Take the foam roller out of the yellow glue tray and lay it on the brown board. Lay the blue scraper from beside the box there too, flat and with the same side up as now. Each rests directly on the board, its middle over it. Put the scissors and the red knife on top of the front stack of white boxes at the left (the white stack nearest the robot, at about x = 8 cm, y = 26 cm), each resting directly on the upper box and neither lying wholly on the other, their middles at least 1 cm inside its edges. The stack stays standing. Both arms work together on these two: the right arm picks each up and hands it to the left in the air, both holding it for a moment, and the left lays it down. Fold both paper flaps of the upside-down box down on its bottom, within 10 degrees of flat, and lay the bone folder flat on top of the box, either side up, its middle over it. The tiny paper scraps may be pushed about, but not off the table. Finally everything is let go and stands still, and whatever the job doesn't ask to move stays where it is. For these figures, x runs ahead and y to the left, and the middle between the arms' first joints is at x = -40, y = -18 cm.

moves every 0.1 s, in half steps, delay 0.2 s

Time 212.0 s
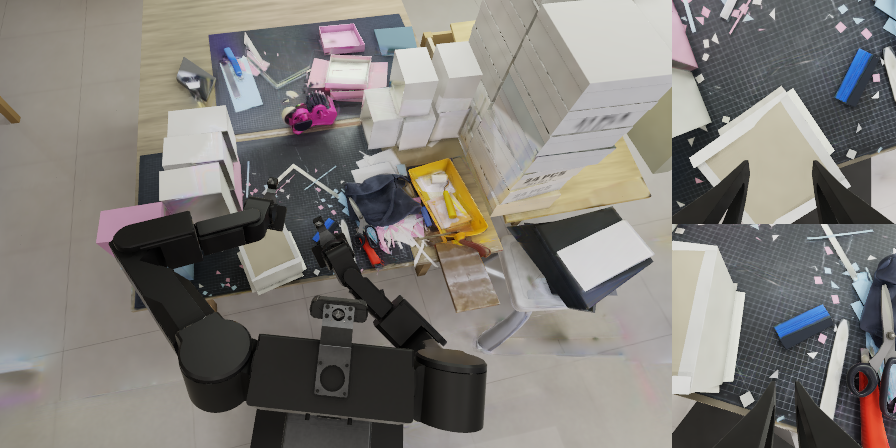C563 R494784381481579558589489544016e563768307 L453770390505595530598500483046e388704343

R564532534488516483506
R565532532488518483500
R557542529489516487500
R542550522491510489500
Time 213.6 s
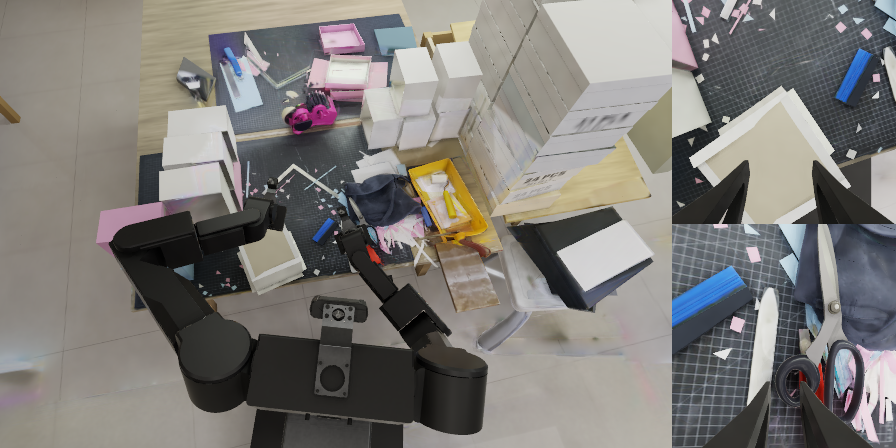C563 R514802394504586551593477530022e565764312 L453770390505595530598500483046e388704343

R499516492
R497514492
R497514492e500498504
R497512492e500498504
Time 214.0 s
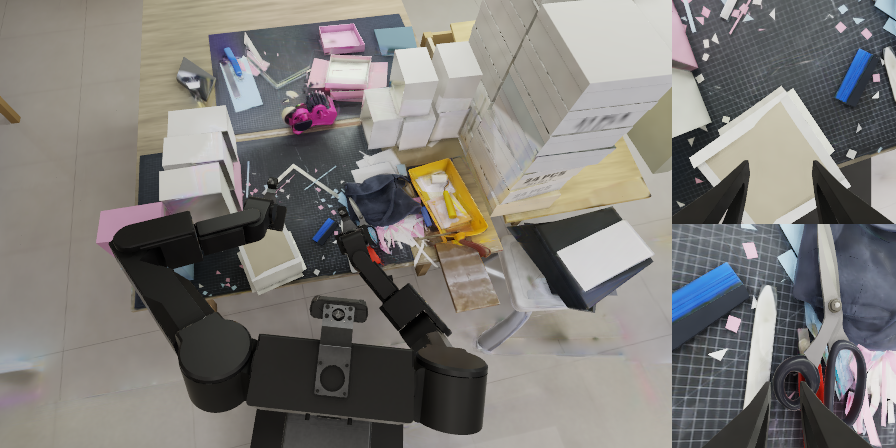C563 R515803394505586551593477530022e565764312 L453770390505595530598500483046e388704343

R500506496
hold
hold
R504514502500502498500
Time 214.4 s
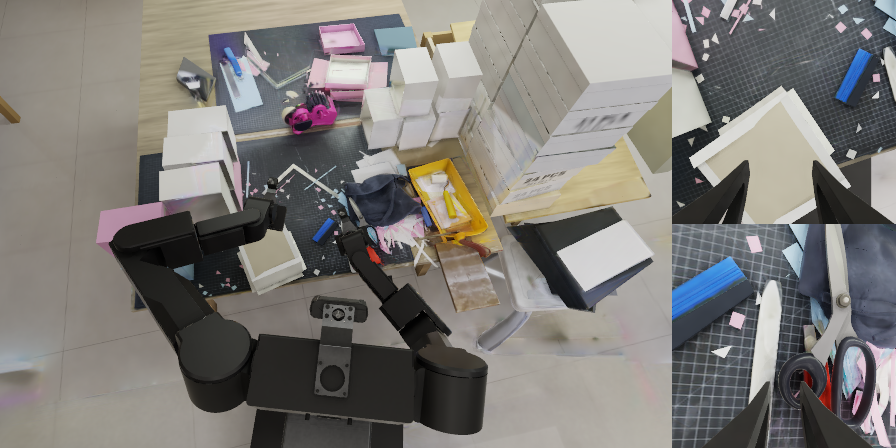C563 R514804393504587549593479530022e565764312 L453770390505595530598500483046e388704343

R510528501
R510536501498502498500
R508538499
R506536499
R504536496
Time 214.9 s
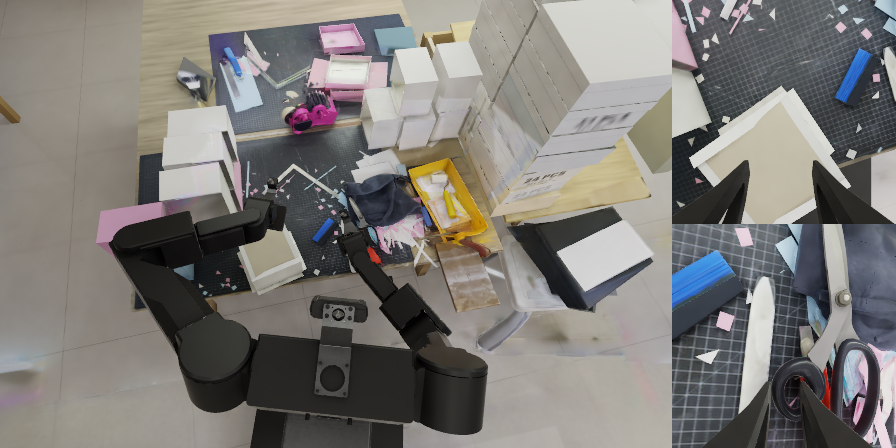C563 R517809395506586550593477529022e565764312 L453770390505595530598500483046e388704343

R501526494
R499516492
R497510494498502500484
R497508494498502500484
